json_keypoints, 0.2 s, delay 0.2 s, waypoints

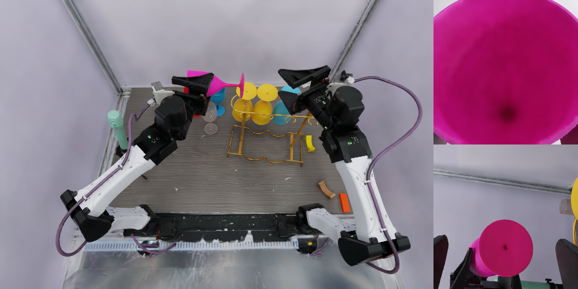R 317 -174 474, 92 39 -2, 5 -19 -98, 86. L 333 51 455, 97 -24 -4, 1 -12 99, 76. Camera -162 11 973, 49 2 -87, -1 -100 -3
{"right": {"points": [207.0, -220.8, 477.3, 314.5, -163.8, 526.4, 320.3, -184.0, 422.1]}, "left": {"points": [216.3, 80.4, 460.1, 333.3, 45.6, 502.9, 331.9, 56.7, 407.1]}}

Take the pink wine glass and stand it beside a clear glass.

{"right": {"points": [215.4, -243.2, 459.1, 311.7, -162.6, 497.5, 329.4, -209.6, 403.1]}, "left": {"points": [222.5, 127.2, 436.9, 339.6, 82.6, 456.0, 336.5, 117.1, 382.4]}}
